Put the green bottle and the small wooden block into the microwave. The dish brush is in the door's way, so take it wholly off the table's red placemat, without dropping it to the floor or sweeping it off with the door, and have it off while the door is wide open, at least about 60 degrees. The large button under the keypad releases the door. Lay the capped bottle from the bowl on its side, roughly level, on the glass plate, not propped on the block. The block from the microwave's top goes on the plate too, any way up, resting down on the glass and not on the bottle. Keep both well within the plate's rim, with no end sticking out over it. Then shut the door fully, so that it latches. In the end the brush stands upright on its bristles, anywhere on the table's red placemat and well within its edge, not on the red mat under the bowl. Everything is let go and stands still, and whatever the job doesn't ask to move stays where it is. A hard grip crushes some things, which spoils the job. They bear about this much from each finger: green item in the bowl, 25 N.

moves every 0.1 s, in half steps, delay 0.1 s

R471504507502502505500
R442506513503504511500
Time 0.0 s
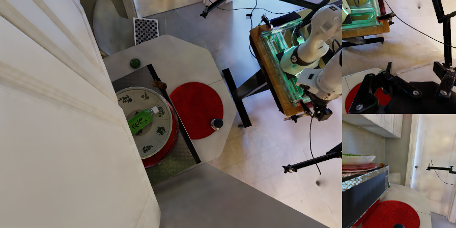C581 R642692286529594482517476404088e709616381

R396512526504508518500
R361514535505510524500
R341516539506510526500
R333516539508510527500
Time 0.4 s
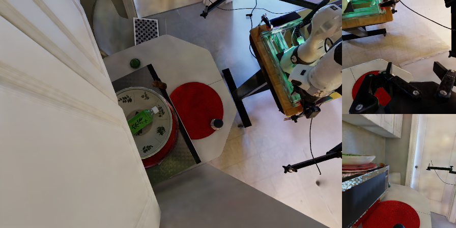C581 R629694289519596482514479403088e708615379

R332516538508510527500
R330514538508508527500
R330516538508508527500
R330516538508508527500
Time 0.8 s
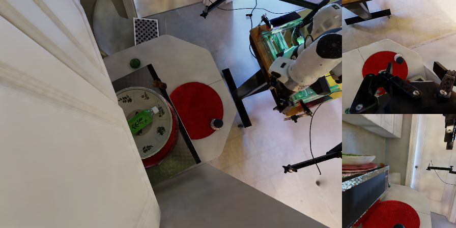C581 R605697295504599484510484402088e701612373

R332520538508508527500
R332520538508508527500
R332522538509508525493
R332524538509510525493
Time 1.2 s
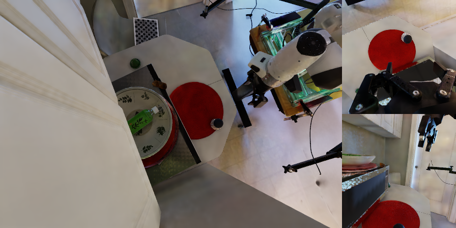C581 R580700301488599488506489401087e691611368

R331526536508512527491
R331530536508514527500
R332532534508514527492
R332534534508514527495
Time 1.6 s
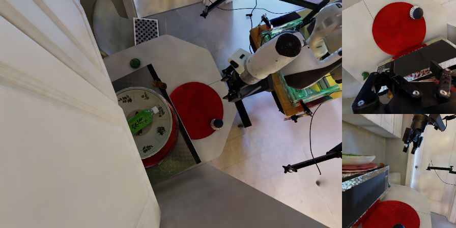C581 R556704308473596493503493400077e678611364

R330534533506514526490
R329536535506514526494
R329538535506514526489
R327538534505514528494
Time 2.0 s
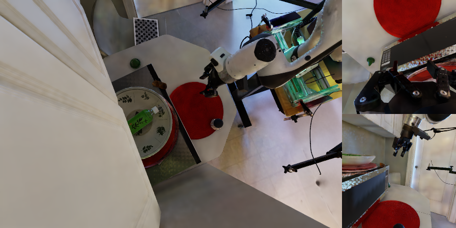C581 R533709314460592499497497400065e662614361

R328538532505514528490
R329538530505514528494
R351532524503512523493
R373526518503510520500
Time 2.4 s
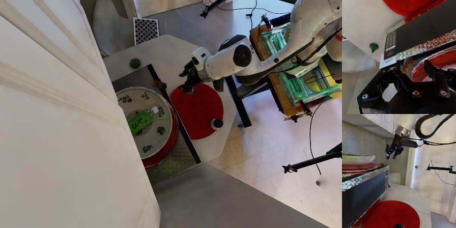C581 R510715320448585505491500400054e646620359

R415514505501506514500
R447504496501504510500
R472496493502502505500
R485492494
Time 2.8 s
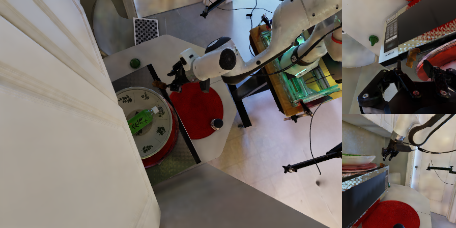C581 R498718322443582507488500401052e637625358

R490494497
R493496501
R495500502
R496502503
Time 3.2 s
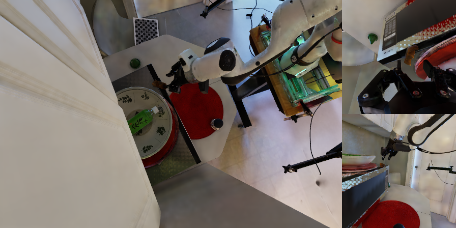C581 R497717321442581507488500401052e637626357

hold
hold
hold
hold
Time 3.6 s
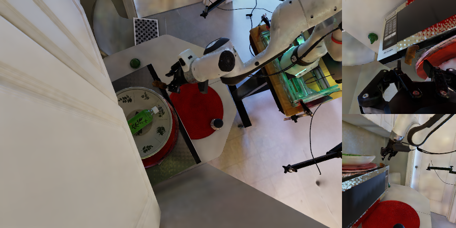C581 R497718322442581507488500401052e636627357

hold
R488518500
R477534501
R463552500500498500500
R453562499
R447562496499494502500
R444560494498494503500
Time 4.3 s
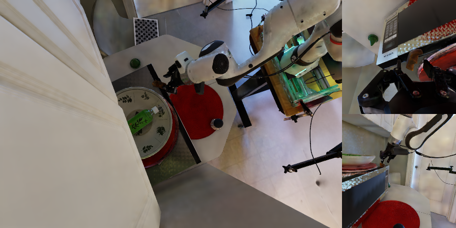C581 R493725323443582508487501401052e631630356

R457540494498494503500
R469520494498496503500
R482504495
R489494496
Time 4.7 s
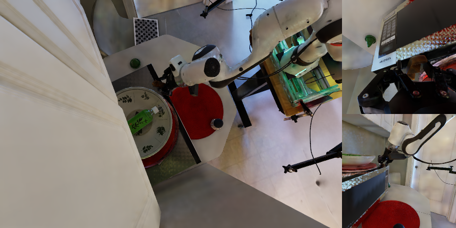C581 R488732322443582508488501401052e626636355

R493492496
R495496497
R498498499499496502461
R500500500500496500461
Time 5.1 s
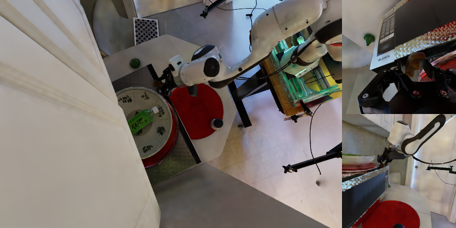C581 R487731322442581507488500401050e625636355

R501502503500496500464
R501502503500498500474
R501502503498498499484
R503504504499498497488
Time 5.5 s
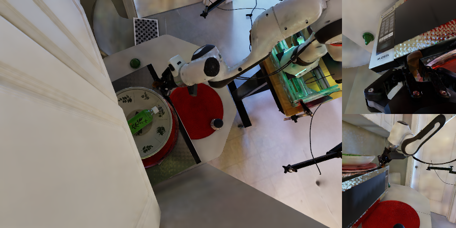C581 R487730321441581506489500401024e625636355

R503504502499500497488
R504504500499500497489
R505504496
R505504496
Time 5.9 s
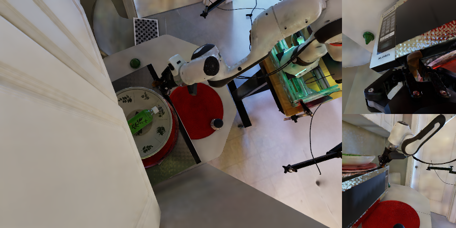C581 R486730322441581506490501400024e625636355

R505504496
R505504498
R505488498
R504472500
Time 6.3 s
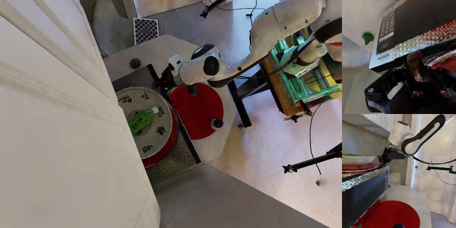C581 R486730322442581506490500400024e625636355

R503472502
R503472506
R502476508
R502480508
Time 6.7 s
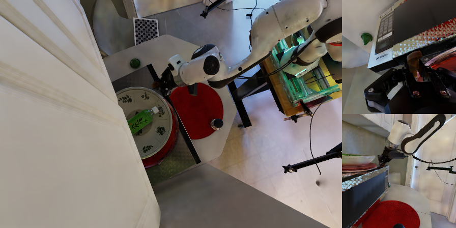C581 R487730321442581505491499400024e625636355

R502482508
R502482508
R501482507
R502486505
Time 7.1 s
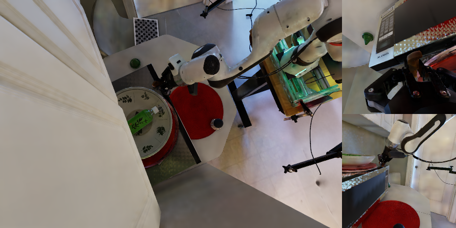C581 R487728321442581506490500400024e626635356

R501494503
hold
hold
R501504498
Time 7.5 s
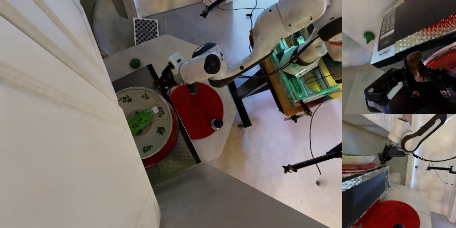C581 R487727322442581506490500401024e627635356

R501504498
R501504498
R501504498
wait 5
R475498516499494502490
R450494532499488502490
R419492546499482502490
R392490554498478503490
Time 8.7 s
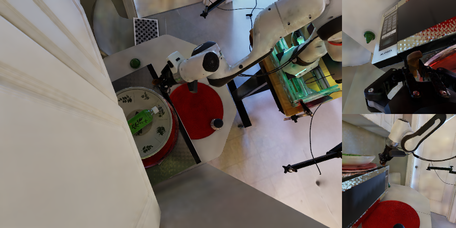C581 R486727324443582505493501400024e625636357

R380498547498476503490
R376506536496478503490
R404520520496484503490
R431530505496490503490
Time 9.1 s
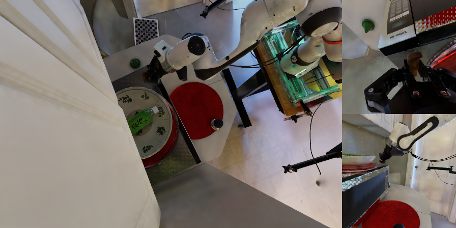C581 R473726332442582498504501400024e618642364

R455524498
R472514493
R480500495
R485500498
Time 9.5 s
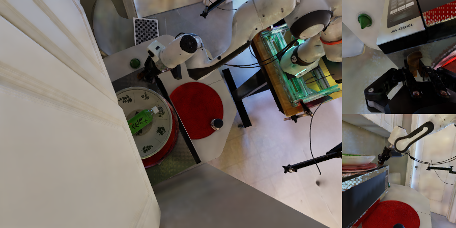C581 R467729332442581496508500400024e614649365

R486500501
R487500502
R487500502
R492500502
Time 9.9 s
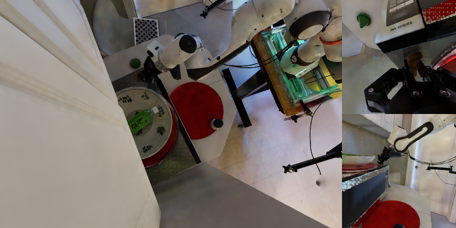C581 R466729332442581495508500400024e613650365

R495500502
hold
hold
hold
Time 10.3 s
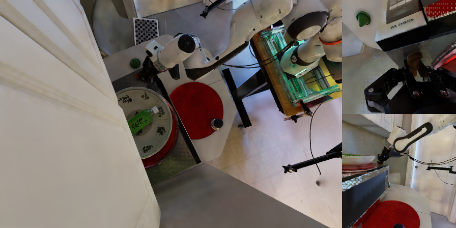C581 R465729332442581495508500400024e613651365

hold
hold
R502500501500500500519
R502500501500500500519
R502500501500500500519
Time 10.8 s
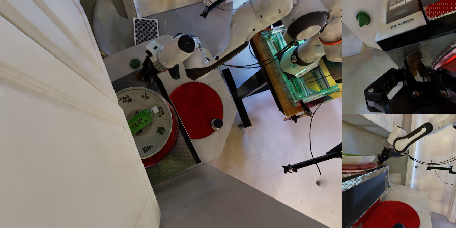C581 R465729332442581495508500400029e613651365

R503500499500500500509
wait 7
R515476502
R530454503
R561436506
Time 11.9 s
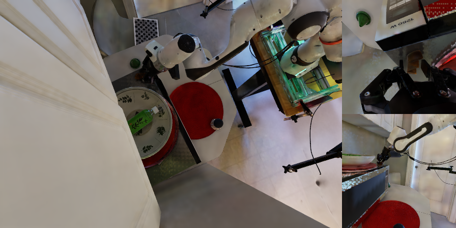C581 R465729332441581495508500400043e614650365

R593426511497498501500
R629454515493496505513
R656484521490494510513
R676518521488494509520
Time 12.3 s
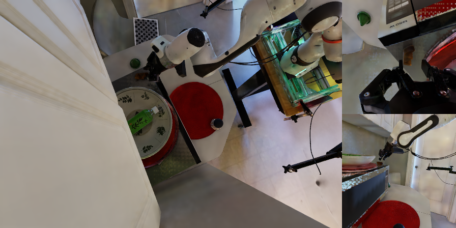C581 R474720332440579492509497400050e620640367

R686536520486494508510
R686542504488492505515
R682544490492490502506
R669548469497488496508
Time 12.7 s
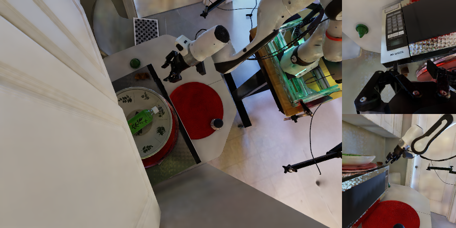C581 R496727333437576485515492401068e632629369

R654550454503486495500
R638554442507484492505
R627554434508482493500
R618556429509482491500
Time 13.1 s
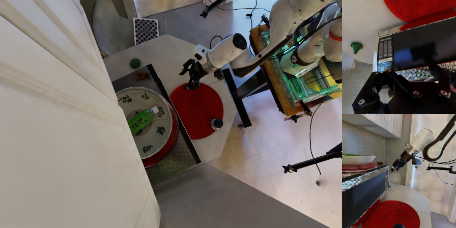C581 R518738325443580481522493403075e639624366

R613556430509482491500
R609556428508482491500
R606556429507482492500
R605558431507484492506
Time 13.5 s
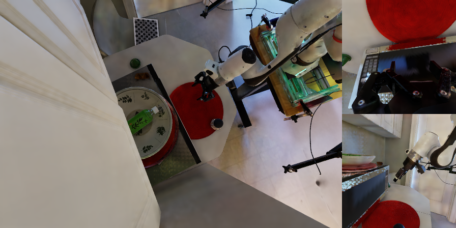C581 R536750314451585480533496406075e641623358

R604560430507484492506
R601564426508482491507
R598568424508482491500
R594570427507482492500
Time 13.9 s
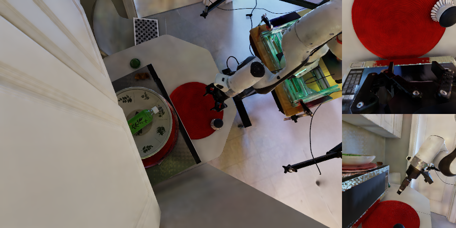C581 R554761303460589480541498409083e643623349

R591572427507480492500
R589572426507480492500
R586570429507480492500
R568560440506484494505
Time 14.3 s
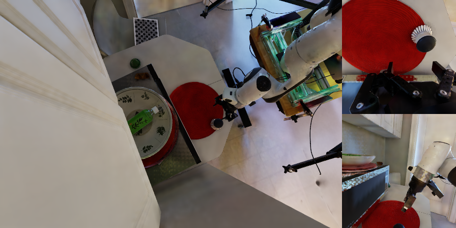C581 R571773292468593481550499413084e644626340

R554548448505488496505
R526528466502492501505
R503510479
R487500486
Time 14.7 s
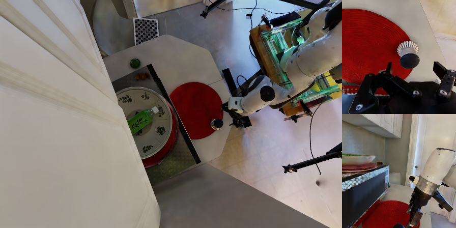C581 R582780285474595482555500417088e644629334

R480494491
R481494489
R482494487
R486496488
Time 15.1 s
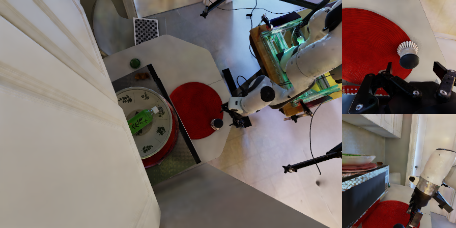C581 R581780285473595482556500417088e644630333

R491498491
R496500495
hold
hold
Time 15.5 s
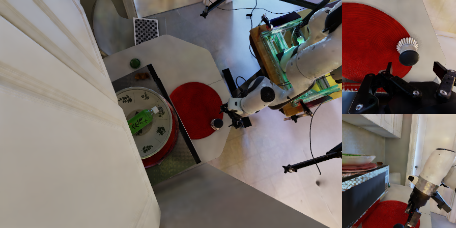C581 R580780284472594481556500417088e645630332

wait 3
R495516497
R490532494
R485548489
R482560487
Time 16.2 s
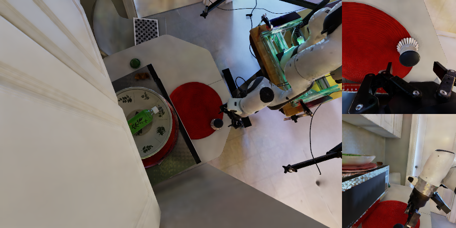C581 R579782284471594481556500417088e643632331

R481564485
R479566484
R480564482
R481560480
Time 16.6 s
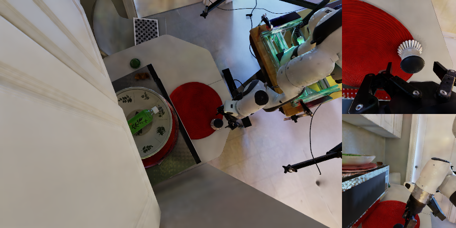C581 R577790283471594482556501417088e639638326

R486542483
R491526488
R496512491
R498504495
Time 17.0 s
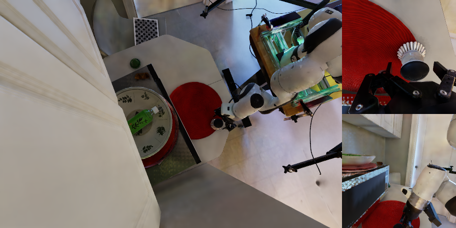C581 R574796281471594482556502417088e636644323

R500500496497502496460
R502500497497502496460
R503500499499502497460
R502500501499502497467
